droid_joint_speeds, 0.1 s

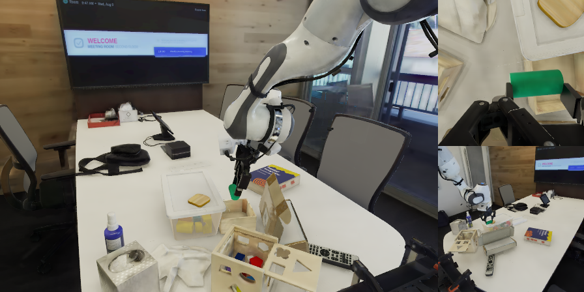R joints 32 34 -14 -117 35 158 99, 607 193 200, 16 17 -97, 93 -36 9, 57. Camera -110 582 643, 86 -38 -34, -40 -91 2

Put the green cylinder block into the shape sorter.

[0.97, -0.22, -0.54, -0.57, -0.65, 0.19, 0.53, 0.80]
